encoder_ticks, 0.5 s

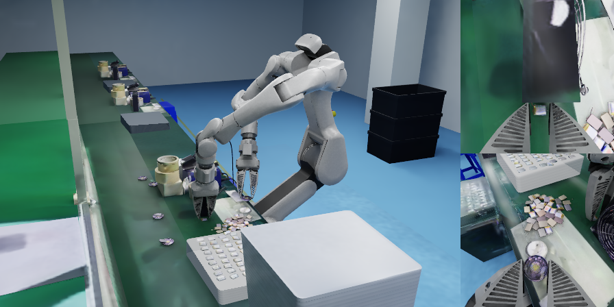R joints -47 -49 -59 -141 64 -63 -23, 312 85 48, 27 57 -78, 90 -43 -1, 40. L joints -25 38 129 -84 -41 17 -46, 517 145 24, -3 -24 -97, -99 14 0, 32. Camera 973 1684 865, -32 -88 -34, -94 35 0
1515,1494,1371,443,2772,1336,1787,40,1759,2485,3521,1090,1577,2240,1530,32

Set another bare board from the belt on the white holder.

1574,1592,1299,551,2745,1350,1782,34,1770,2480,3520,1102,1578,2236,1534,33
